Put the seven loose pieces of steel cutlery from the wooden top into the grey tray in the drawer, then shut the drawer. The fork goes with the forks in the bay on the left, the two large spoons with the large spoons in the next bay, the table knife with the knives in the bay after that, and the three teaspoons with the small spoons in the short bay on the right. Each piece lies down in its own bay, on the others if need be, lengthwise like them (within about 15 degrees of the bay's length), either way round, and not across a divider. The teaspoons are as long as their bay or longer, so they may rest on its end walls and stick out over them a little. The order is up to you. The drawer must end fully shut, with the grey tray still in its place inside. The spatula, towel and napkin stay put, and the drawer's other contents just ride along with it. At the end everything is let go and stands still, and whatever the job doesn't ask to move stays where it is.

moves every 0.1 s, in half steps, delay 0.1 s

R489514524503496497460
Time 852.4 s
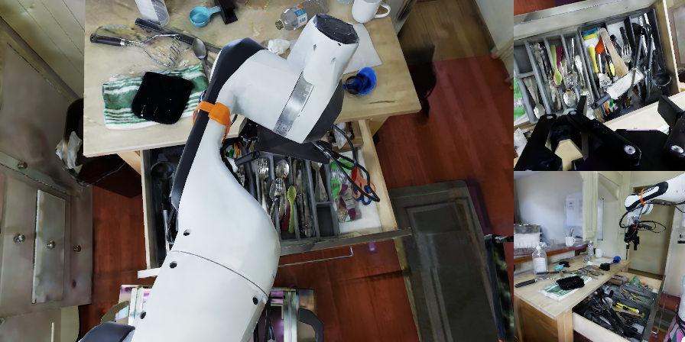C572 R508674315476596486404478515088e477599216

R478530547503494494460
R467544568506492492460
R461554582506490492460
R459558586506490492460
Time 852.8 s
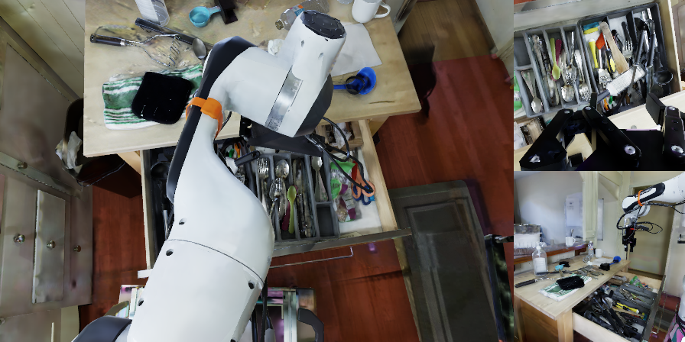C572 R505677320479597486403480511059e477599218

R461556584508492490464
R461552584509492492475
R462550586509492492485
R463548585509494492495
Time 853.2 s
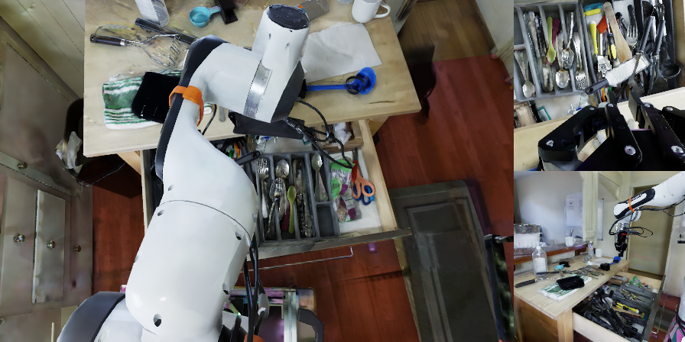C572 R498687333485598488401485504018e476599227

R463546587509494492500
R463546590507494493500
R463544590507492493500
R463546593509492492500
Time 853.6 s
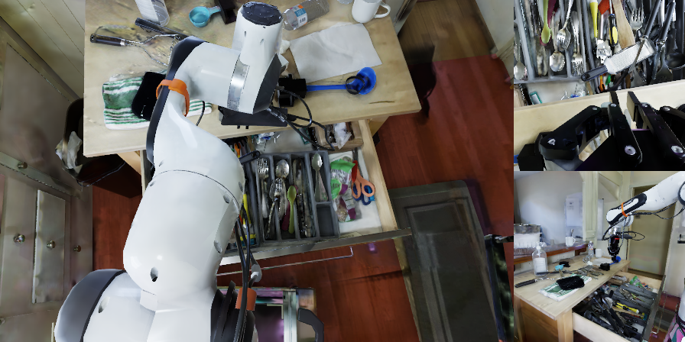C572 R493693342489599491401489499018e475600234

R463546593509492492500
R463546593508492490500
R466546593508492490500
R467546595508492490500
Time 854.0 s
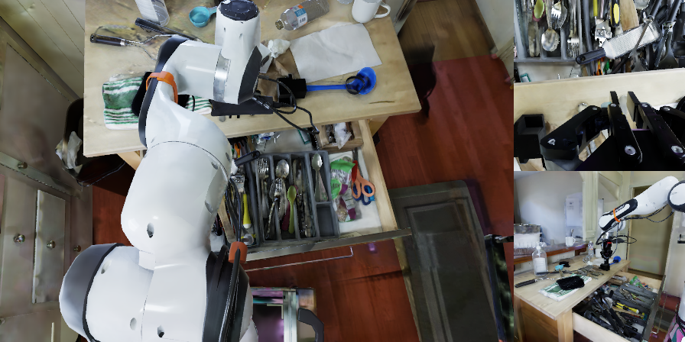C572 R487701354492600494401492494018e474603243

R470548595508492490500
R471548593506492489500
R471548593506492489500
R473546589506494489500
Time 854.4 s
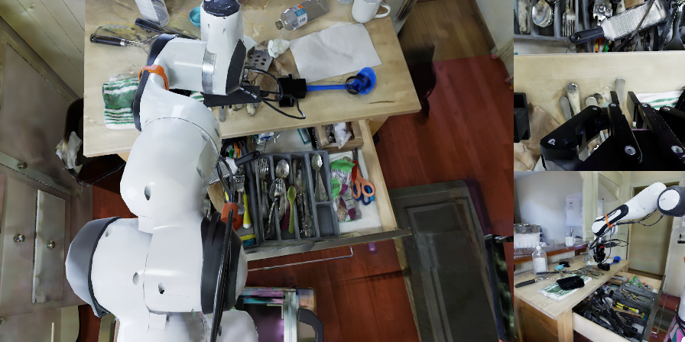C572 R480709367496600497401496488018e472607254

R482534573505496490500
R486528564503498492500
R490522558503500494500
R490518555503500494500
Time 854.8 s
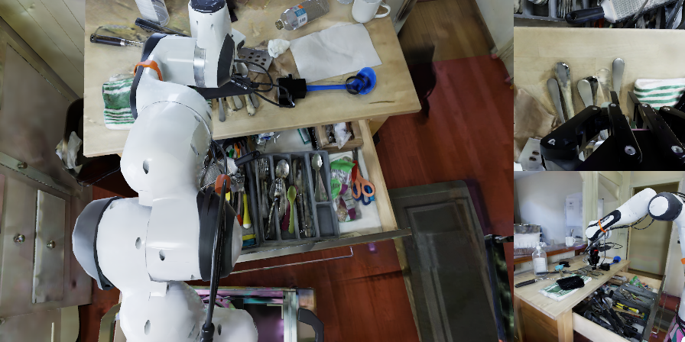C572 R477714374498600498401498486018e470611261

R491516549
R491514543
R493512536
R494510532
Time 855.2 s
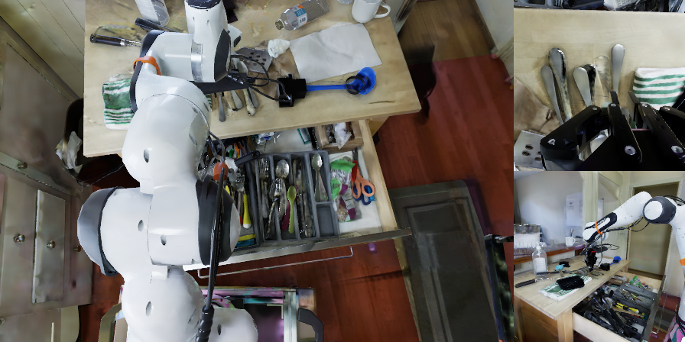C572 R475717379499600499401499485018e470614265

R496510531
R494510529
R496510528
R497506524
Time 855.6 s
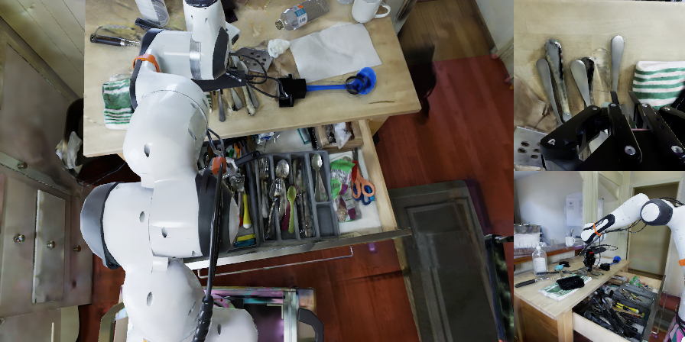C572 R474718382499600499401499485018e469616268

R498504518
R499500514
R499498511
R501498510
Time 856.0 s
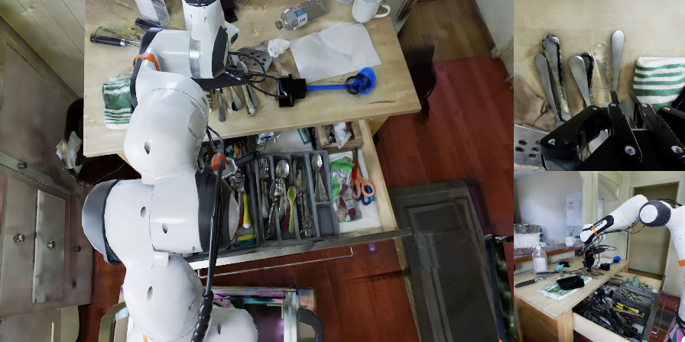C572 R473719383499600499401499485018e469617269

R501498510
R501500507
R503500506
R501502504
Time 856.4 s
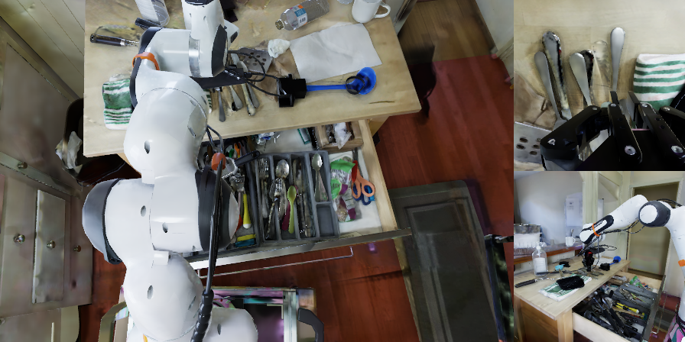C572 R473719384500600500401500486018e469617269

R501500501
hold
hold
hold
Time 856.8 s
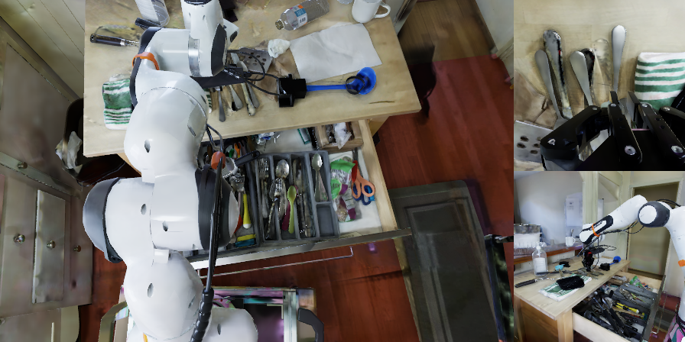C572 R474719385501600500401501486018e469618270

R500522497
R502538496500502500500
R502552496
R502544496
R500540494
R500532494501502501500
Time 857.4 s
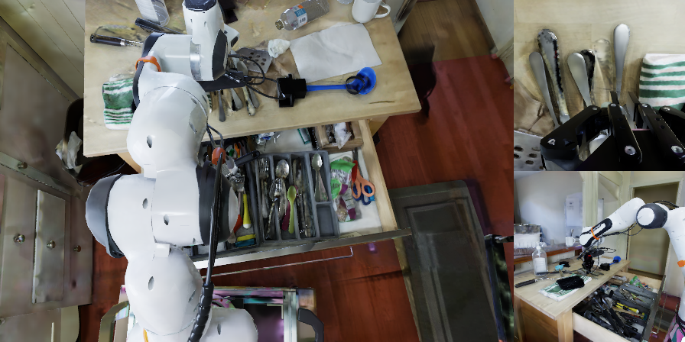C572 R474725385501600499401501486018e469619272

R500528494
R499526493
R499526493
R499524493503504503500
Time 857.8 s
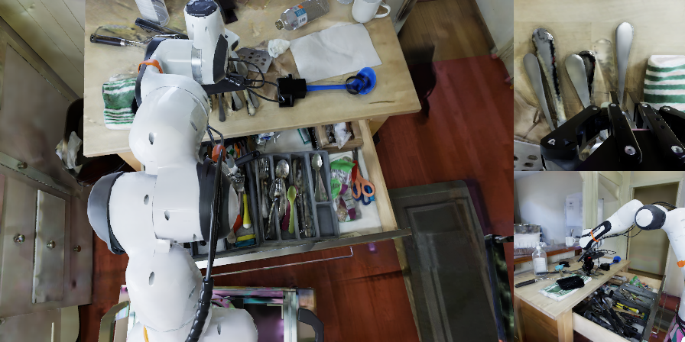C572 R474729385501600498401501487018e469620273

R499524493
R499522493
R499516493
R498516491
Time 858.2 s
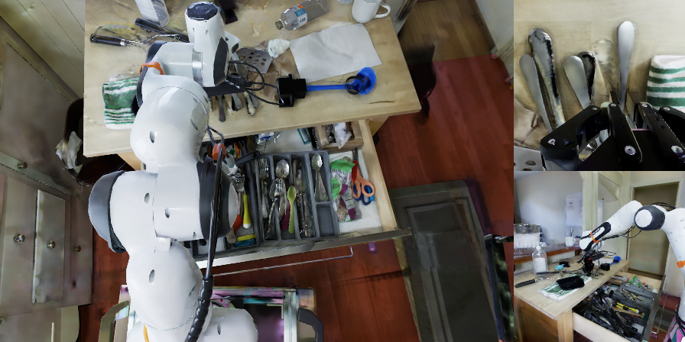C572 R474730385502600499401501488018e469621274

R498516491
R498516491
R498516491
R498516491
R499516490
R499516490
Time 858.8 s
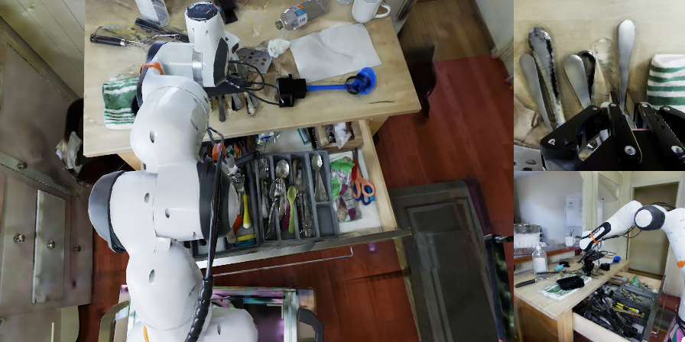C572 R474730385502600499401501488018e469621274

R498516489500502503482
R498516489500502503482
R498516489500502503485
R501516489500502503493
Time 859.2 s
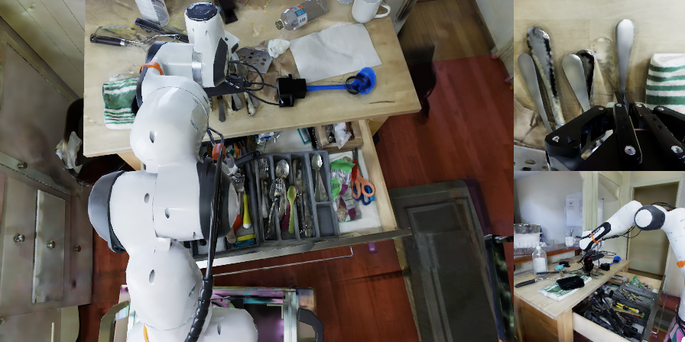C572 R474730385501600500401501488007e468621273

R501516489500500503493
R501516489500500503493
R501516489
R501516489
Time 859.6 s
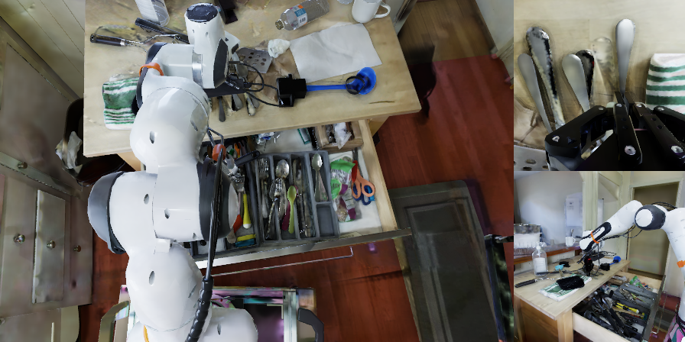C572 R474730385501600501401501488007e469620273

R501516489
R501516489
R501516489
R501516489
R501516489
R501516489
R501516489
R501516489
R501516489
R501516489
R502468487
R502420487
R525382474
R546350461500500503493
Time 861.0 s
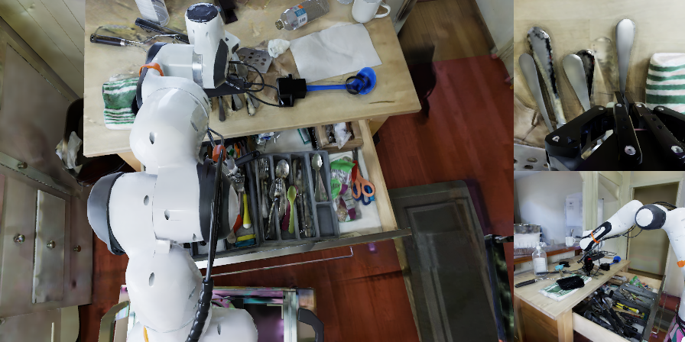C572 R474729385501600501401501488007e469619272

R543370464
R555404453501498501493
R562442444
R573466431500496500493
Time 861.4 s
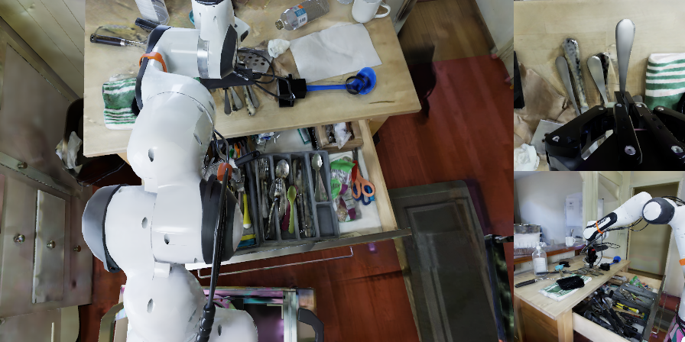C572 R481713382500600504400501491007e471614265

R559474443
R564474445506496500493
R565472446508496500493
R574474441508496500493
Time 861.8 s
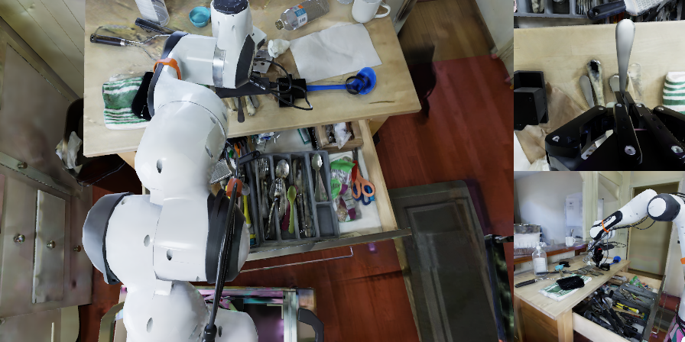C572 R491713375500600503400501492007e474610260

R559474449507496502493
R562474449507496502493
R562474449510494502493
R571474447510494502493
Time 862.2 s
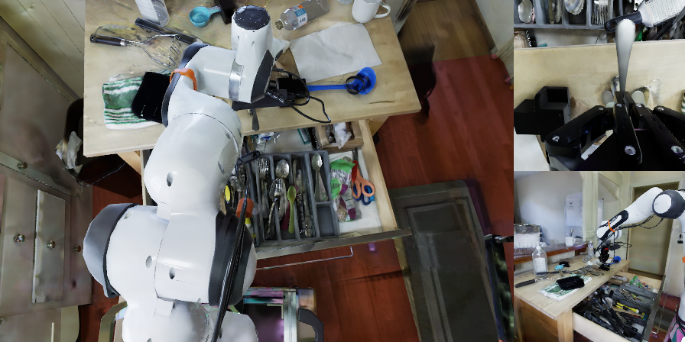C572 R503712368501600506400501493007e476607254

R556474455510496502493
R557474453508496503493
R557474453510496502493
R568474449511496503493
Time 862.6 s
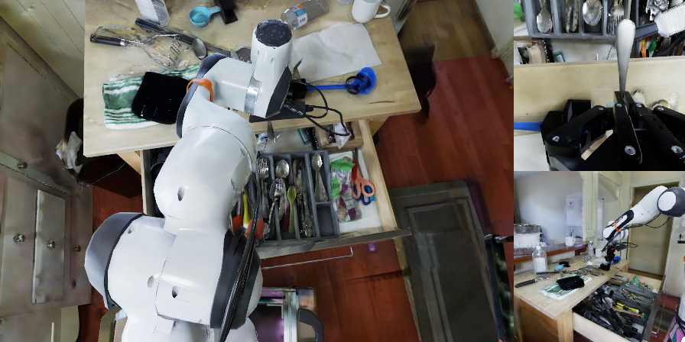C572 R514712361501600509400502493007e478605249

R554474459508496503493
R557474456508496503493
R560474456511496503493
R569476454511496503493
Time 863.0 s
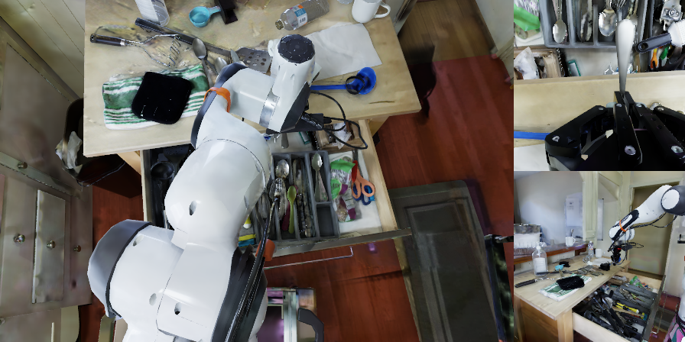C572 R523712356501599511400502494007e480604245

R554476462510496502493
R556480460510496502493
R557484462511496503493
R566490456513496502493
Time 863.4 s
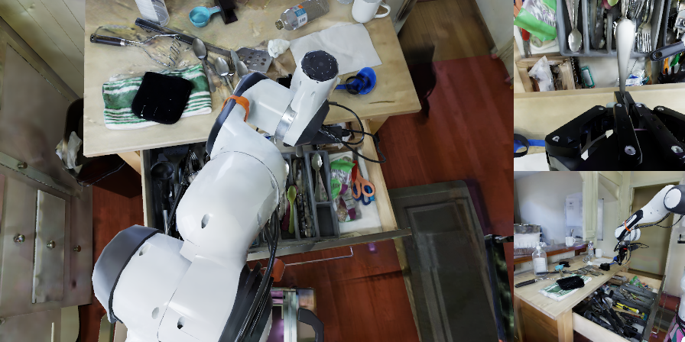C572 R534713349501599514400502495007e481603242

R556488463510496502493
R554500464510496502493
R552510469510494502493
R558520466511494501493
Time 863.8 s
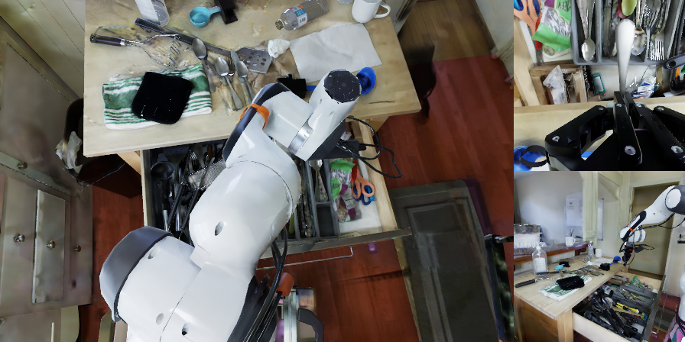C572 R542715343500599517400501495007e483603241

R549516474511496501493
R546532480508496500493
R540546485506494500493
R542560489504494499493
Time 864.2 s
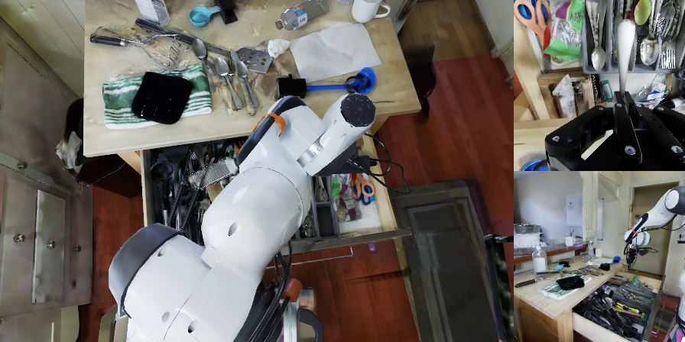C572 R549721337500598520400501496007e485603241

R536548495504494499493
R530556500504494499493
R524562505504494499493
R520572507504494499493
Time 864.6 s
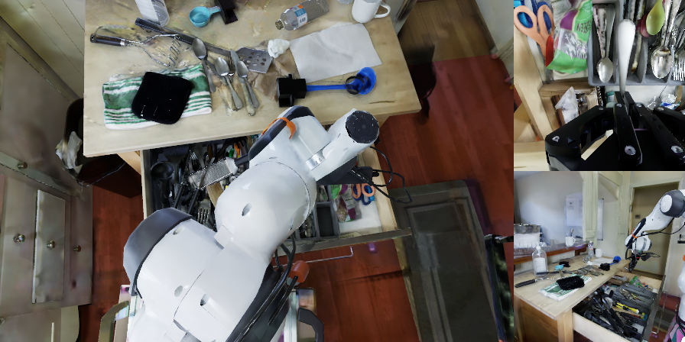C572 R553731334500598520400500496007e487606247

R517556509
R514560512
R510564517504494499493
R509574519504494499493
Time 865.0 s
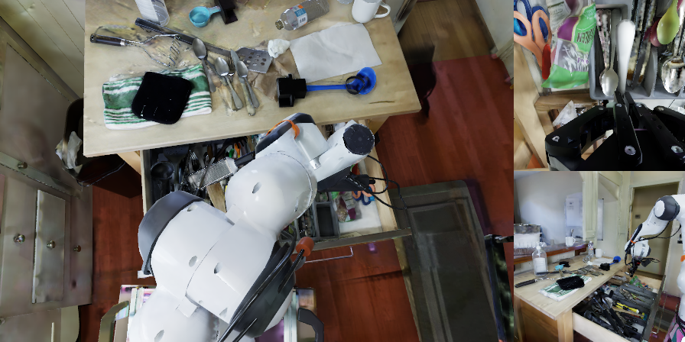C572 R555744333500598520400501495007e490610254

R509558519504496499493
R510560520
R510556523504494499493
R511552527506494500493
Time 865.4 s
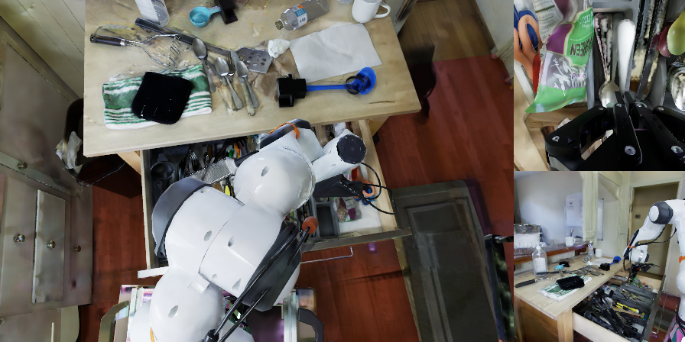C572 R554755332500598520400501496007e492614260

R513546529506494500493
R514538530506494500493
R514520530504494499493
R514512528504494499493
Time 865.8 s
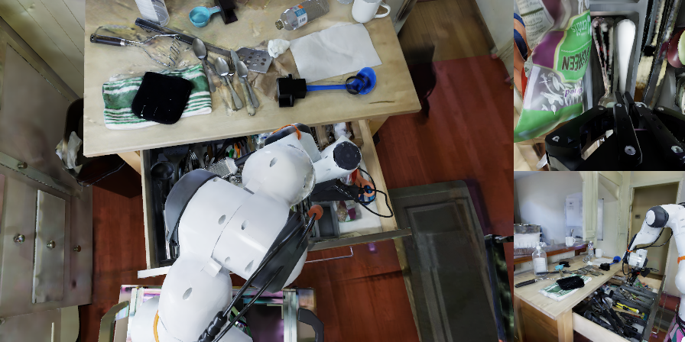C572 R554764331500598519400501495007e496618265

R513506526507494499493
R512506525507496499493
R513506523506496500493
R513506520506496500493
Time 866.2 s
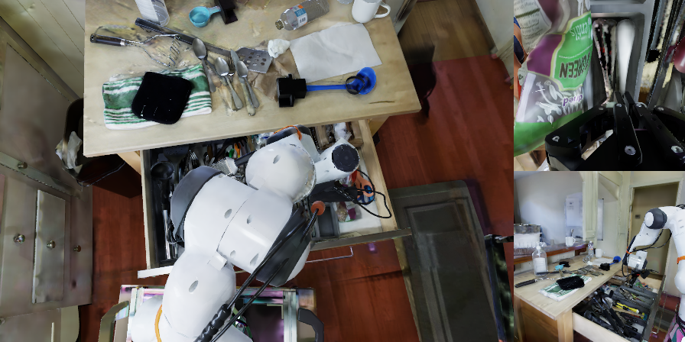C572 R554767331500598519400501496007e497620266

R512506522506494500493
R512504522506494500493
R512500522506494500493
R513496520506494500493
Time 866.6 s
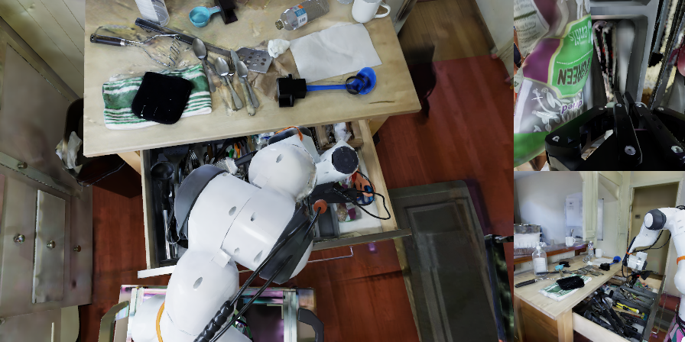C572 R555769330500598519400501495007e498621267

R512494519506496500493
R512492519506496500493
R510492520504496499493
R510492520504494499493
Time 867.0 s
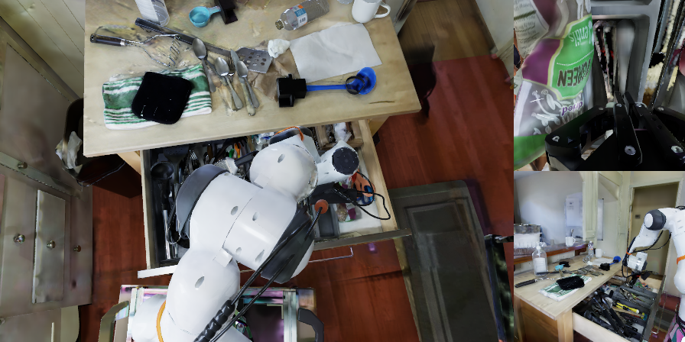C572 R555770331500598520400500495007e498621267

R509492519504496499493
R506492519
R502496511
R498498507
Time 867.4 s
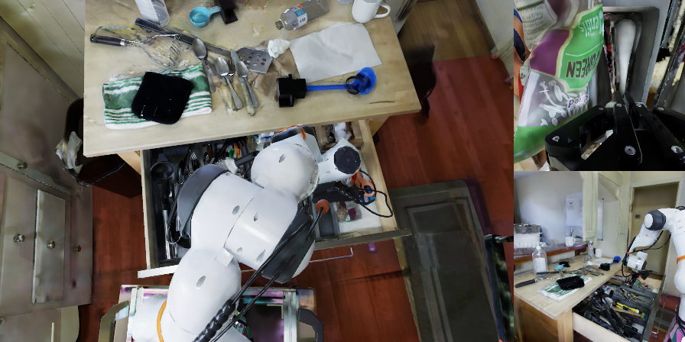C572 R556769332500598521400501494007e499622267

hold
hold
hold
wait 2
R499498499500500500514
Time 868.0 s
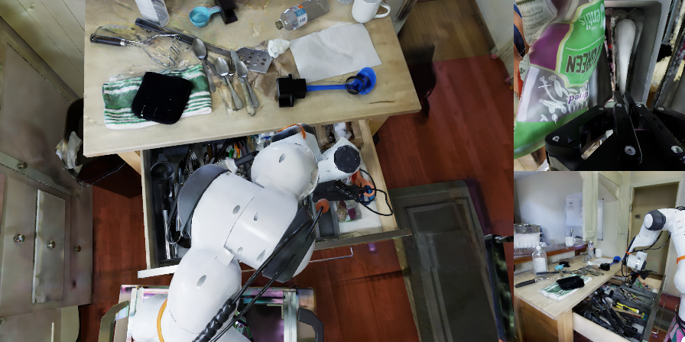C572 R556769333500598522400501493007e499622267

R499498499500500500511
R499498499500500500511
hold
hold
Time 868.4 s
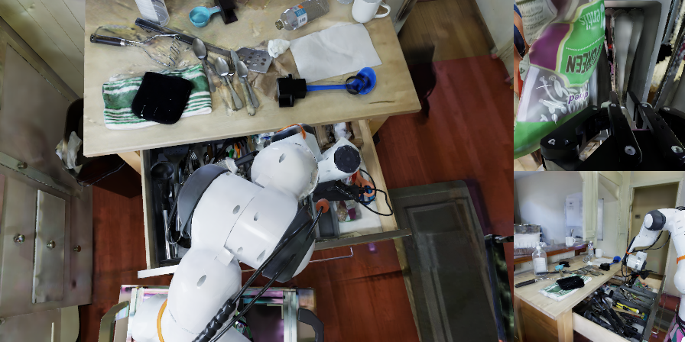C572 R556769333500598522400501493018e499622267

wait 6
R499450499
R499402499
R497356497
R490328492
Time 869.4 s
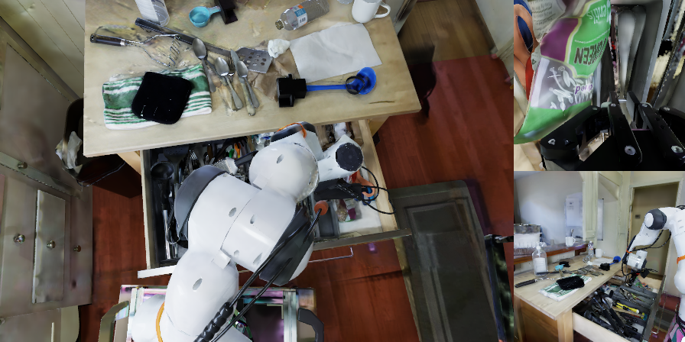C572 R558761335501597522400503493018e496618263

R481320488497500503500
R474324486496498504500
R461334495491496502500
R452344506489492502500
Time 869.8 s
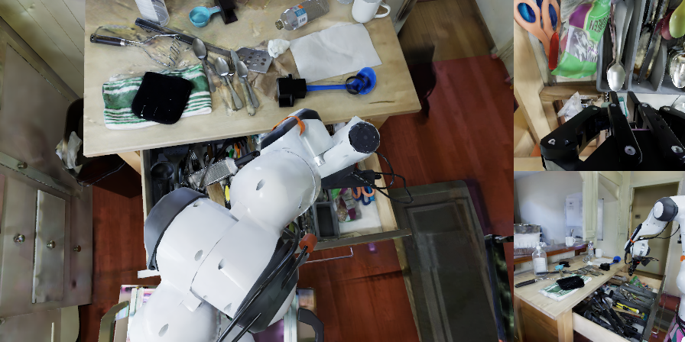C572 R558737336500597523400502491018e490609253

R433364531486492499500
R422380554486490499500
R423418564486492496500
R429452567486494496500
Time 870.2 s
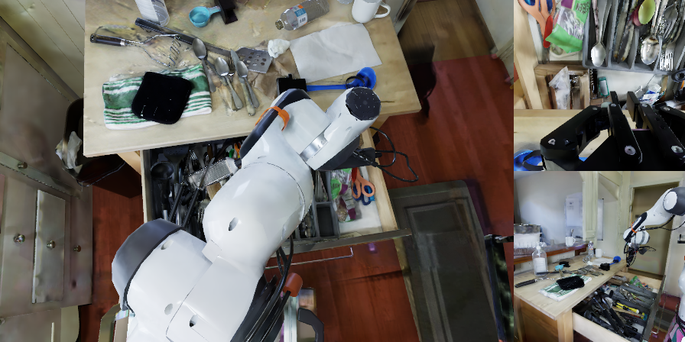C572 R547716341498598519401501485018e485604242

R436476563487494495500
R458492546487498495500
R462500548487498495500
R461506555487498495500
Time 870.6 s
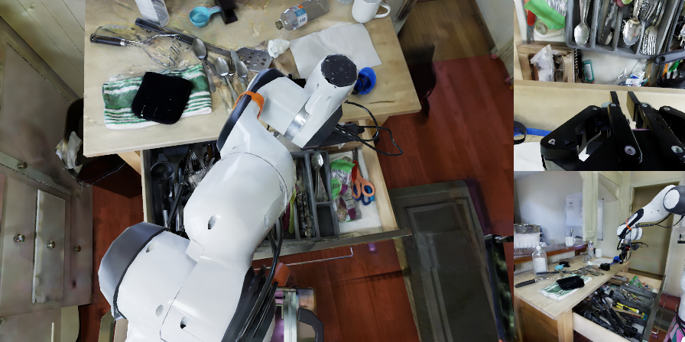C572 R536711350497599517402500480018e482603243

R453510564486496494500
R462510556489496494500
R459512559489496494500
R457512560488496492500
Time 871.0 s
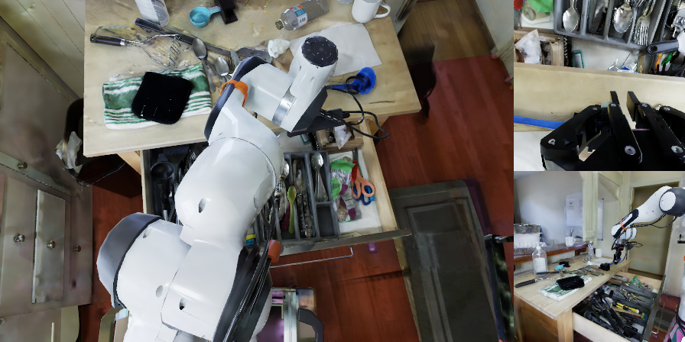C572 R527711358496599514403500477018e481605248

R452512566486496494500
R462510556488498492500
R460512560489498494500
R460514563488498492500
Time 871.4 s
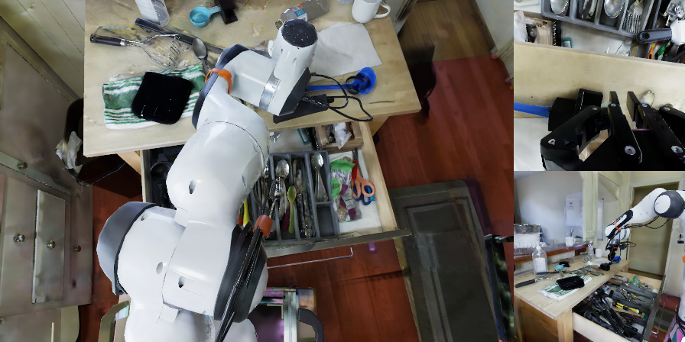C572 R518712366496599511404499473018e479607254

R453514570488496492500
R462512559488498492500
R460514563489498491500
R459514565489498491500
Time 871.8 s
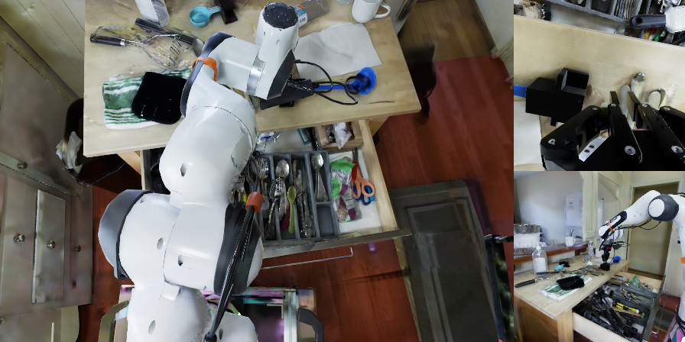C572 R509713374496600508405499470018e478611260

R453514570489496491500
R463514561490498492500
R460514563489498491500
R459516565489496491500
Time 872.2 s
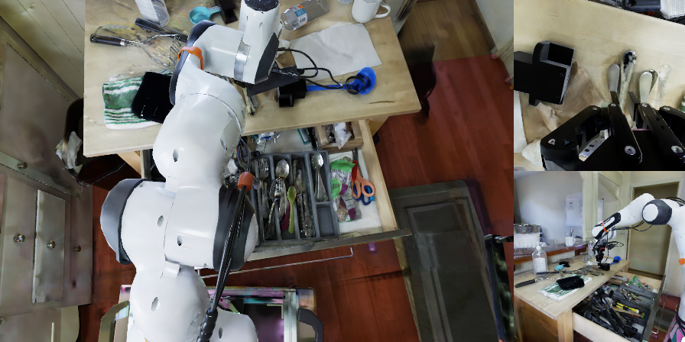C572 R500714383496600505406498466018e476616267

R453514573489496491500
R462514562489498491500
R460516566492500491500
R458518570492502491500
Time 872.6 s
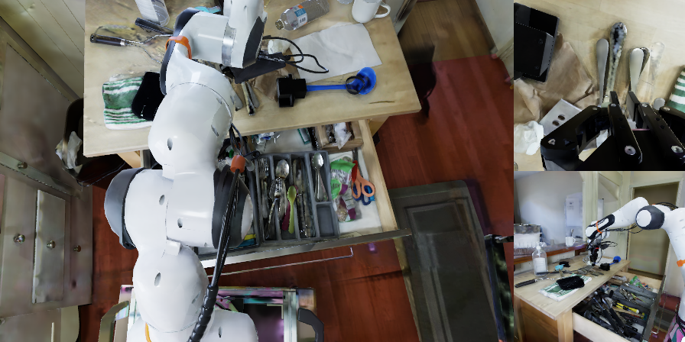C572 R492714390496600503407497463018e474621273

R453516573495504491500
R461516565495504491500
R465516559495504491500
R472516552495504491500
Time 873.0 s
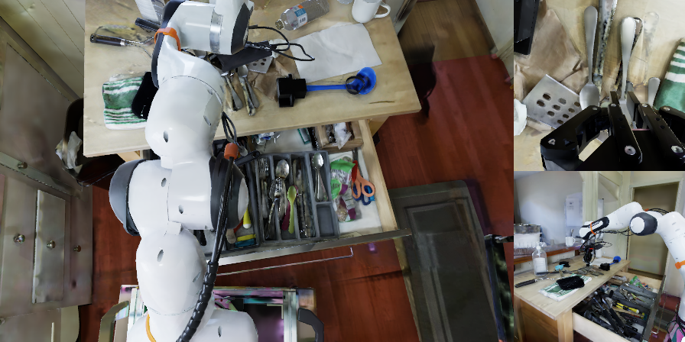C572 R484715398496600501407497462018e472627280

R476514548498504491500
R480514543498504491500
R484514536498504491500
R489512529496506493500
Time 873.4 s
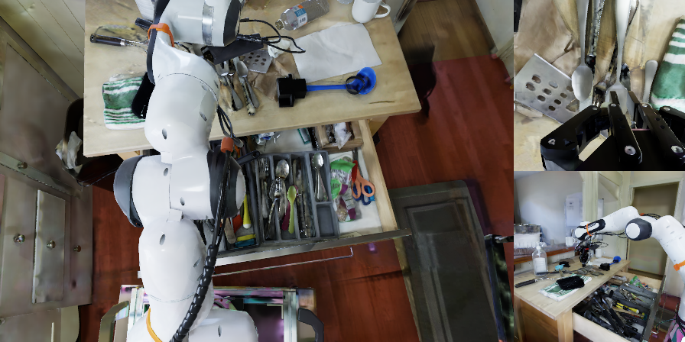C572 R479716404497600502408498462018e471633284

R493512525496506493500
R493512522496506493500
R492512521496504493500
R492514521496504493500
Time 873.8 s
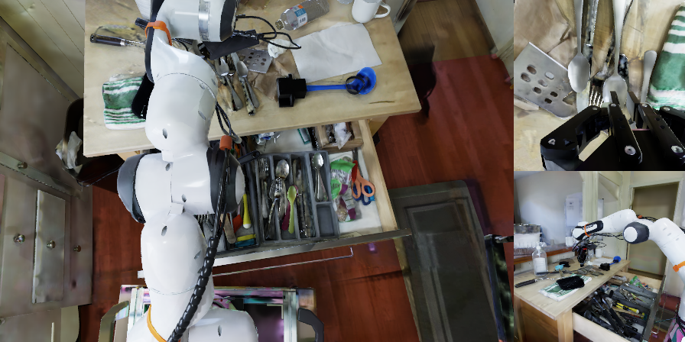C572 R476716407497600501407497462018e471638287

R494514517496504493500
R498514513496506493500
R502512509496506493500
R504510507498506491500
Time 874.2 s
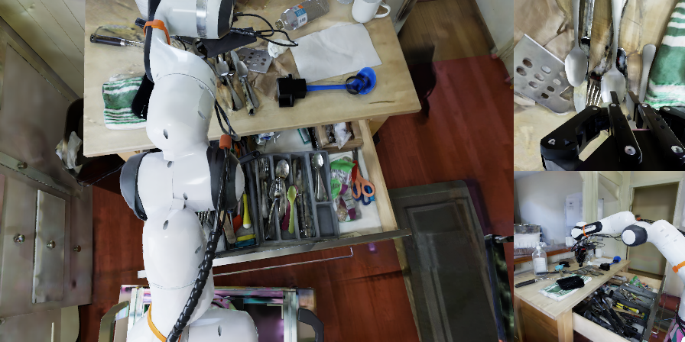C572 R475716409497600501408497462018e470640289

R504510504498504491500
R506510503496504493500
R504510502496504493500
R506508503499502496500
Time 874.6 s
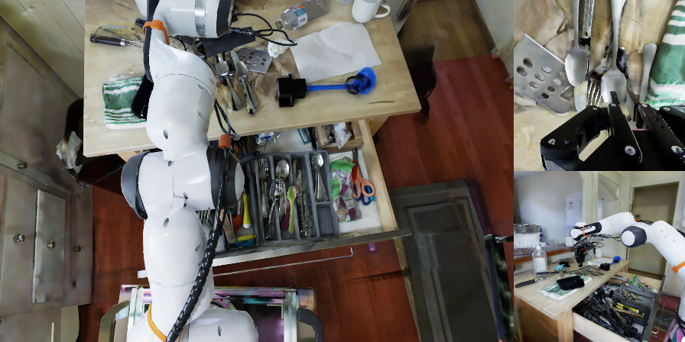C572 R475717409499600500407499464018e470642289

R504504502
R503500500
hold
hold
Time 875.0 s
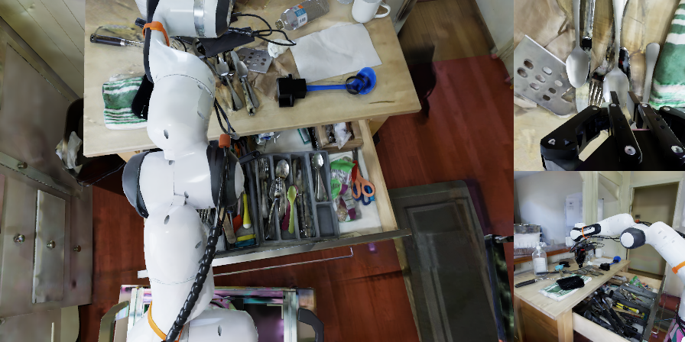C572 R475718410500600500407500464018e470643290

hold
hold
hold
R501518499500500500536
R501532499500500500536
